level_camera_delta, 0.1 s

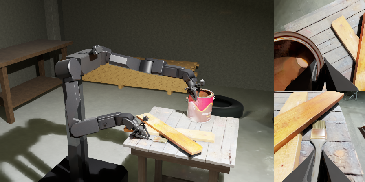R 67 871 1557, 75 61 -25, -32 0 -95, 20. L 404 712 1802, 31 89 -34, -73 0 -68, 18. Base. Camera 888, 0 34 94, 100 0 0

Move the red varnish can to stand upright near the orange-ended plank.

R483500505500501500480 L494477509500497499482 B500500500
